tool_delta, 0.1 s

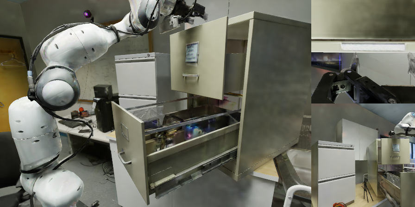R 220 -189 777, 85 24 47, -49 0 87, 73. Camera 590, -1 24 97, 100 5 0

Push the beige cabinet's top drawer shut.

R503503474499501500496
